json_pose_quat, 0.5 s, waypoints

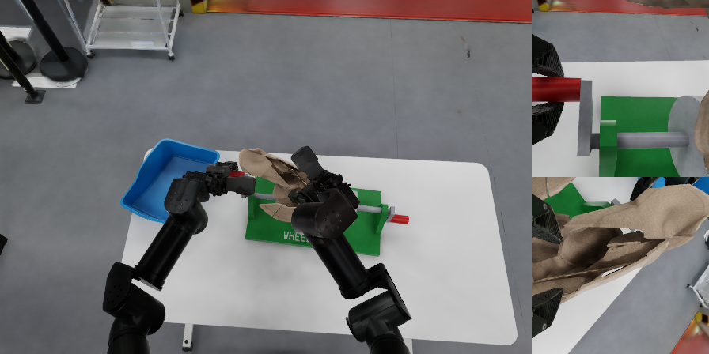R 618 -78 225, 49 29 -82, 64 -76 11, 53. L 706 122 122, 51 -27 -82, -83 11 -55, 27. Camera 79 2 1354, 45 2 -89, -1 -100 -2
{"right": {"position": [0.618, -0.078, 0.225], "rotation": [0.049, -0.892, -0.340, -0.294], "gripper": 0.053}, "left": {"position": [0.706, 0.122, 0.122], "rotation": [0.114, -0.605, 0.736, -0.281], "gripper": 0.027}}

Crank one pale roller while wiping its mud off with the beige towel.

{"right": {"position": [0.618, -0.090, 0.216], "rotation": [0.019, -0.893, -0.366, -0.263], "gripper": 0.014}, "left": {"position": [0.696, 0.124, 0.061], "rotation": [0.112, -0.609, 0.736, -0.275], "gripper": 0.000}}
